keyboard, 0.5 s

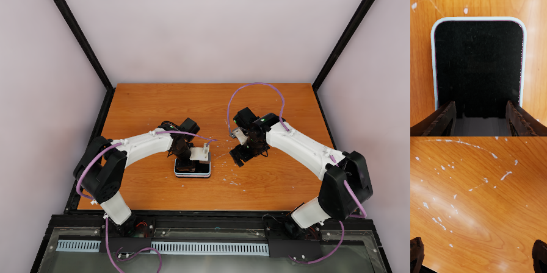R 148 737 363, -7 99 10, 84 1 54, 87. L -68 802 356, 26 97 -3, 0 -3 -100, 41. Camera 857, -1 85 52, 100 2 0

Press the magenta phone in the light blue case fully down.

L> a26 r63 s19 z40
